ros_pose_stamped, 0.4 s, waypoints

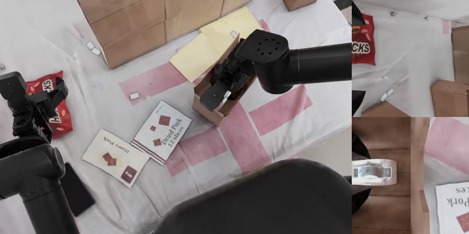R 362 -238 69, 0 0 -100, 90 43 0, 44. L 578 237 174, 79 -11 -60, -14 -99 -1, 94. Camera 152 29 976, 21 -10 -97, -44 -90 0
right_pose: {position: {x: 0.3617, y: -0.2382, z: 0.0688}, orientation: {x: 0.535, y: 0.845, z: 0.002, w: 0.001}}
right_gripper: {position: 0.0445}
left_pose: {position: {x: 0.5776, y: 0.2372, z: 0.1742}, orientation: {x: 0.892, y: -0.066, z: 0.445, w: 0.030}}
left_gripper: {position: 0.0944}

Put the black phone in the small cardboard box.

right_pose: {position: {x: 0.3635, y: -0.2385, z: 0.1087}, orientation: {x: 0.536, y: 0.844, z: 0.002, w: 0.002}}
right_gripper: {position: 0.0170}
